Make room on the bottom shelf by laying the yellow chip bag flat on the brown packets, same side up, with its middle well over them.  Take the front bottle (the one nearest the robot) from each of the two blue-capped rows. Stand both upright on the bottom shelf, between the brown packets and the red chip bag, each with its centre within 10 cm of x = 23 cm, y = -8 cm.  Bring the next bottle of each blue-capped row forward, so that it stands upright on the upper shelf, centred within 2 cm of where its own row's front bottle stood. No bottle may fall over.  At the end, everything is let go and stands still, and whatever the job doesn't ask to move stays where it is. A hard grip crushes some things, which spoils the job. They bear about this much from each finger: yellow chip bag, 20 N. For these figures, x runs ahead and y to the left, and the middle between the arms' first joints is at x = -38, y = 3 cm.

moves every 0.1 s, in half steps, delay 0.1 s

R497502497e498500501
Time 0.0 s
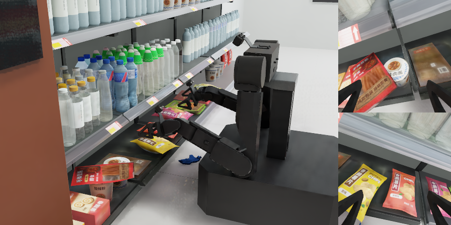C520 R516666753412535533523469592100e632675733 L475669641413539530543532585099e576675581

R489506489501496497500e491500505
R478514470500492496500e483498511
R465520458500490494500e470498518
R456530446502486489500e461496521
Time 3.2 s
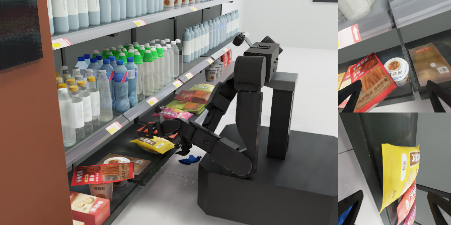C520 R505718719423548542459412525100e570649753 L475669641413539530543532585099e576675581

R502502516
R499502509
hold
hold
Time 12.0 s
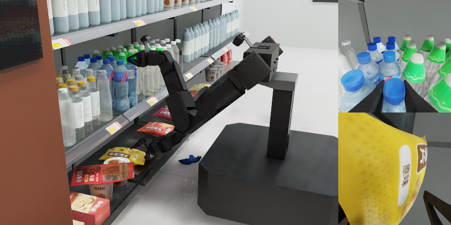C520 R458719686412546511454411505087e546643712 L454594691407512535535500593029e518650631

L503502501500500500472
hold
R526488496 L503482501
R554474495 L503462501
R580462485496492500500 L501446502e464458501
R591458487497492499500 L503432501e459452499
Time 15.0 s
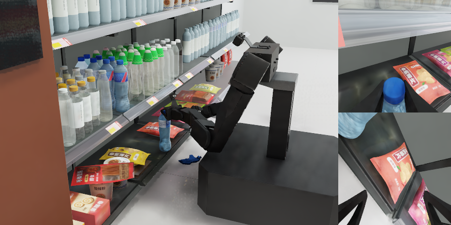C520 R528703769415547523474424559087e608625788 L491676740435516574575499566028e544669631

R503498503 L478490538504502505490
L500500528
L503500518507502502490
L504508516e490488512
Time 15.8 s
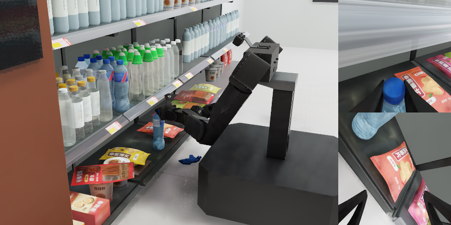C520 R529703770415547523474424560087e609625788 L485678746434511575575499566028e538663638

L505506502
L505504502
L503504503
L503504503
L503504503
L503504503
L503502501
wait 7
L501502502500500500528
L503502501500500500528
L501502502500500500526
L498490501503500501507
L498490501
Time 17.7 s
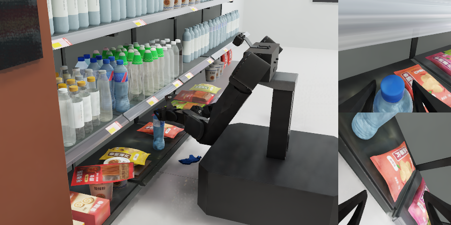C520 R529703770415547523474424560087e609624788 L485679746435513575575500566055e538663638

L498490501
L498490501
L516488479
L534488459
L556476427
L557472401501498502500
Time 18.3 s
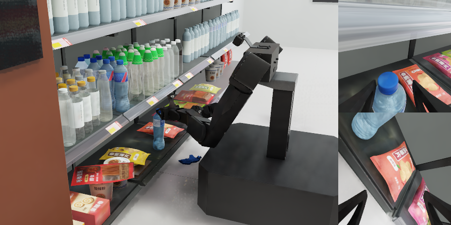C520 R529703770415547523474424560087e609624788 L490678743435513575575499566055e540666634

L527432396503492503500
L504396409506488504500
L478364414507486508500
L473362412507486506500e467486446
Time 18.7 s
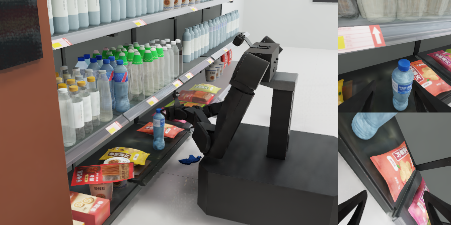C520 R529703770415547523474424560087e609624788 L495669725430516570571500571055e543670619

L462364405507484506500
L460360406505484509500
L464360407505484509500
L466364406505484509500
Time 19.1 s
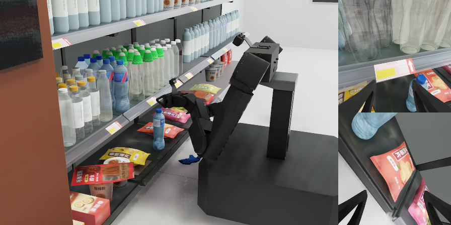C520 R529703770415547523474424560087e609624788 L489647709423517561562500578055e537668611

L464364405505482509500
L464364405505482509500
L466362406505482509496e452462480
L467366403505482509500e450458481
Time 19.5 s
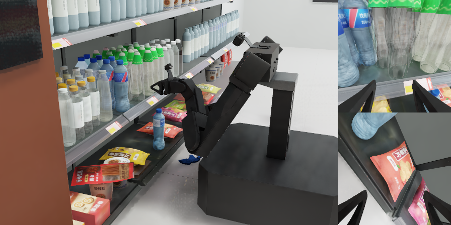C520 R529703770415547523474424560087e609624788 L483625692416517551552500585055e528661607

L469368403505482509500
L469366401502482510500
L458374413504484509500
L449388427504484509500e449442483
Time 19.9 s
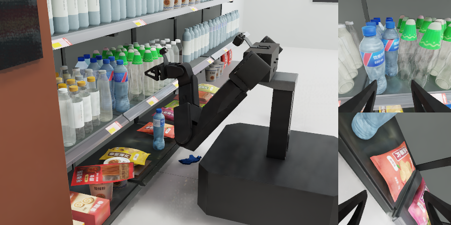C520 R529703770415547523474424560087e609624788 L476604676410516542542500591051e519653605

L426434464500488506500e467460491
L404470494501492504500
L402508507497492497500
L416514504497492497500
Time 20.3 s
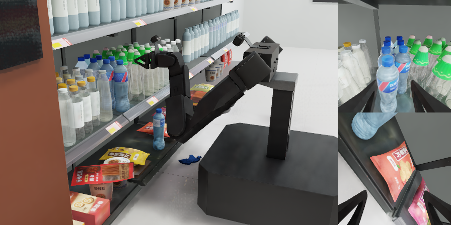C520 R529703770415547523474424560087e609624788 L464592672408510538539499592051e512645605

L453506501
L476500494
L491494493
L493492492
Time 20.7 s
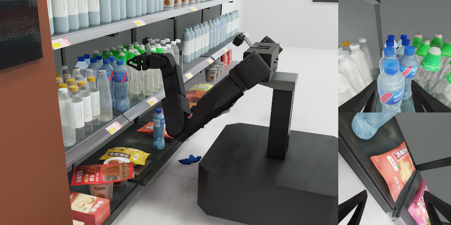C520 R529703770415547523474424560087e609624788 L457594674408512536537500593051e511644605

L493494494
L496498495
L497500497
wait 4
L484502502
L469504508
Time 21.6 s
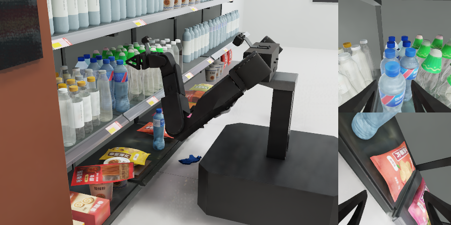C520 R529703770415547523474424560087e609624788 L456593673407511536536500593051e510643605

L453508511
L448512515
L454510515
L463510516
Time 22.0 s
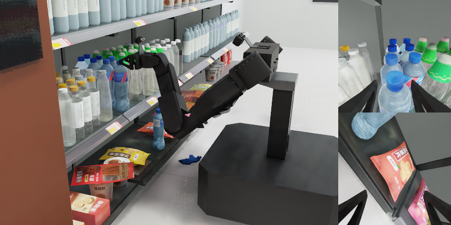C520 R529703770415547523474424560087e609624788 L447593675407511535536501593051e509641606

L482506513501500497460
L495504510501502497460
L505502513501502497462
L505502513501502497471
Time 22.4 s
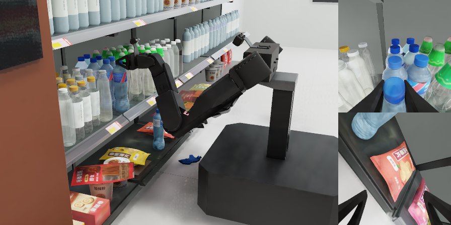C520 R529703770415547523474424560087e609624788 L443594675407511534535501594029e508640606

L505502513502502499472
L505502513502502499472
L505484513
L504464509
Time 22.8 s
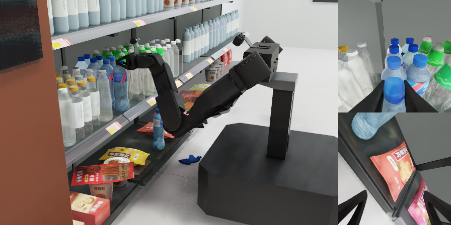C520 R529703770415547523474424560087e609624788 L443594676407512535535501594028e508640607

L504446505
L505432502503502507490
L535438495504502509490
L560452488505502509490
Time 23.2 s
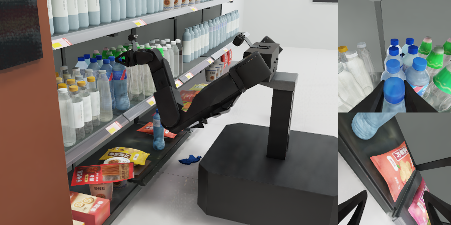C520 R529703770415547523474424560087e609624788 L442591676407517534534501594028e506637608

L602462481504504511490
L629466472504506511490
L638474473505508513490e522534491
L633480468506506515490e526538494
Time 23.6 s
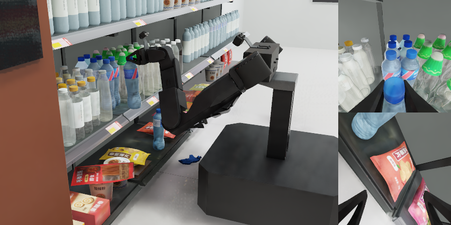C520 R529703770415547523474424560087e609624788 L458589673408519533534500594028e508639608

L605518494506510511490
L582546524506516511490
L561588554502518506490
L553608566503518503490e587588510
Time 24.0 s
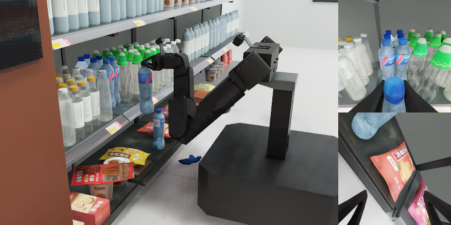C520 R529703770415547523474424560087e609624788 L473597673409514538538501592028e516649606

L548616570503518501490e591584508
L539618569502516499490
L535620568500516500490
L535622570500516500490
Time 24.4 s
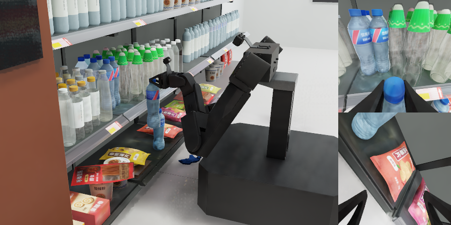C520 R529703770415547523474424560087e609624788 L481621686413512548549501587028e532664607

L536624572499516498490
L536622572499518498490
L533618571500516500490
L533616569500514500490e555526520
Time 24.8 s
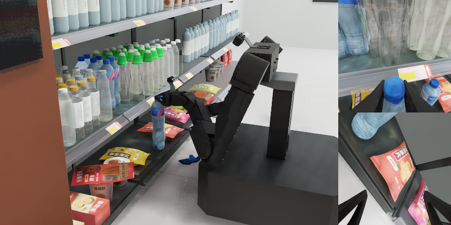C520 R529703770415547523474424560087e609624788 L487646700419513558558501581028e543670606

L515606578502514499490e536518540
L493594582503510497490
L456558575
L433526572501502504490
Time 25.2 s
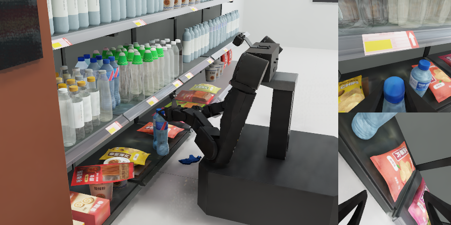C520 R529703770415547523474424560087e609624788 L489670714425515564565500576028e549673612

L432492562505500507490
L441480548507500506490
L470492528506500504490
L489504515
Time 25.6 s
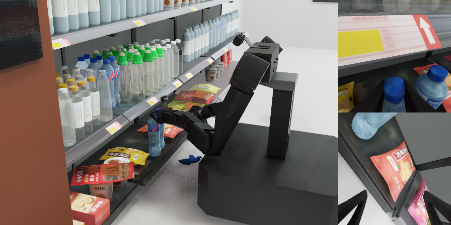C520 R529703770415547523474424560087e609624788 L478676724425515565566501576028e543670622

L499506509
L500510506e493496503
L502506506e492496501
L502504506
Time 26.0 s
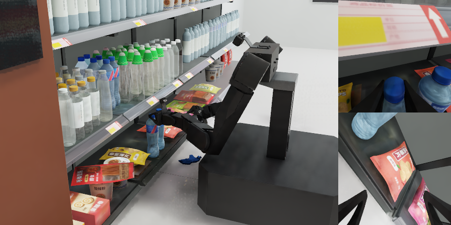C520 R529703770415547523474424560087e609624788 L477677725424512564564500576028e542669624

L504504500
L504504500
L504504500
L504504500
L503504501
hold
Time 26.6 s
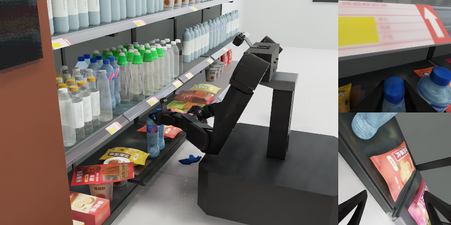C520 R529703770415547523474424560087e609624788 L477677725424511564565500576028e542669624

hold
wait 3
L502502499500500500528
L502502499500500500529
L499502498500500500526
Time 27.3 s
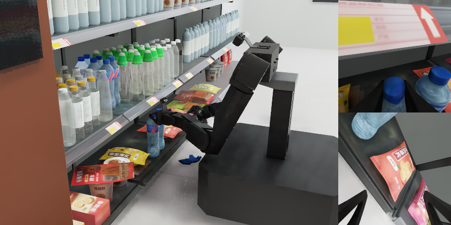C520 R529703770415547523474424560087e609624788 L478677726425511565566500575039e542669624

L496500495500498500507
L496500495
L496500495
L497498497
L520496480
L545492460
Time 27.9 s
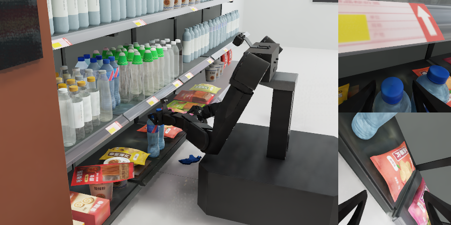C520 R529703770415547523474424560087e609624788 L478678726425512565566500576055e542669623

L566470432
L574448425503502501500
L540392431506496504500
L511354440508494505500
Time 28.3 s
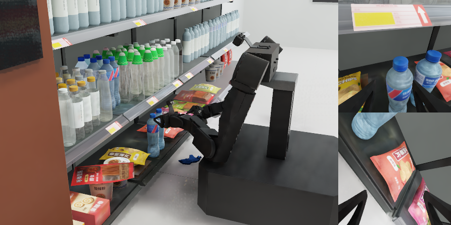C520 R529703770415547523474424560087e609624788 L487676712424517562563501577055e547673612

L492326445512494508500
L481320439511492511500
L474320433511490511500
L479324433510490509500e454476496
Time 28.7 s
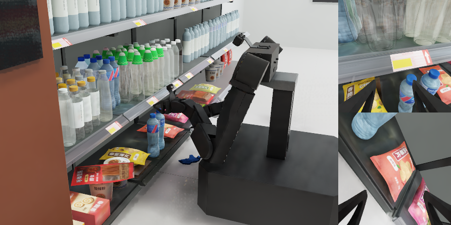C520 R529703770415547523474424560087e609624788 L486652701420518558559501581055e543670606

L483328432510490509500e450472504
L484330431509490507500
L484328431508490510496
L481328428509488512500
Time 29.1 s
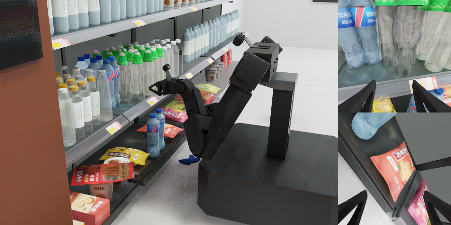C520 R529703770415547523474424560087e609624788 L481625689416518551552500585055e532664607

L481338432507488512500
L480346437506490511500
L452380465505492509500
L428414491505494509500e455450517
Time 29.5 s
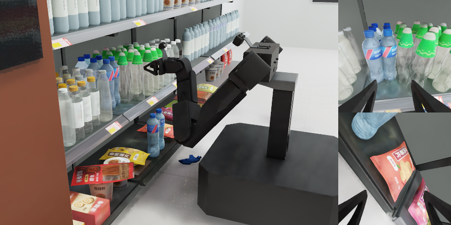C520 R529703770415547523474424560087e609624788 L476597679412515546546500589052e518652610

L405476521e478472521
L392510537
L396518553
L396512553
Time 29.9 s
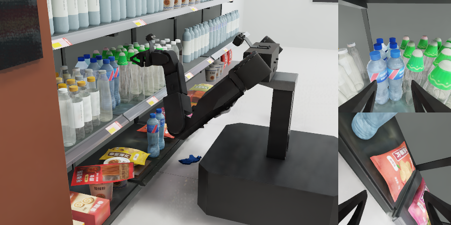C520 R529703770415547523474424560087e609624788 L458591682411511544544501590052e512645612

L412508544
L428512536
L463504521
L487500511
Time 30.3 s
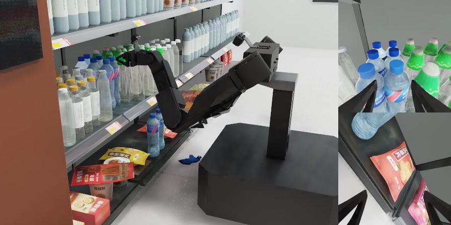C520 R529703770415547523474424560087e609624788 L443593689410512543543501590052e509640617

L501492508
L503492507
L503492507
L504490509
L503492507
L501494504
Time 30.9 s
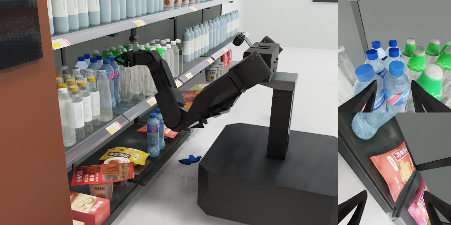C520 R529703770415547523474424560087e609624788 L442593690410512543543500590052e508640618

hold
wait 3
L488502507
L473504514
L459508522
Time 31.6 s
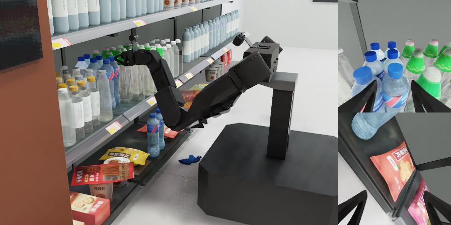C520 R529703770415547523474424560087e609624788 L441593691411511544544500590052e508639619

L454510524
L458512520
L463512516
L480508510499500498460
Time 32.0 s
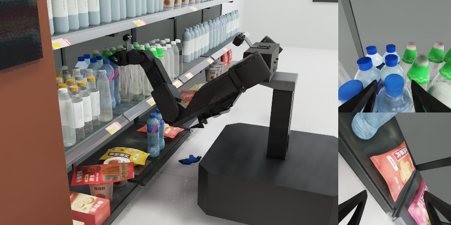C520 R529703770415547523474424560087e609624788 L433594695411511543544500590052e506636622

L493506503499500498460
L499502498500500500462
L499500498498500501471
L499500498498500501472
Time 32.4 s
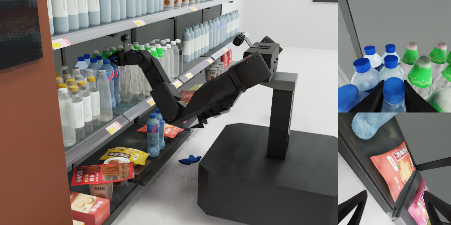C520 R529703770415547523474424560087e609624788 L431594696411512544544500590029e506635623

L499500498500500500472
L499490498
L499482498
L499474498
L501466497
